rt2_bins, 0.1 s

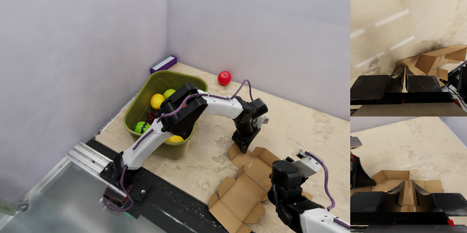R 305 -201 89, 91 -22 -36, -26 -97 -5, 24. L 364 -53 17, 11 -44 -89, -32 -87 39, 0. Camera -133 13 741, 55 31 -78, 50 -87 1

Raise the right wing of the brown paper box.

0 122 128 128 133 132 130 174 128 128 128 128 128 128 255
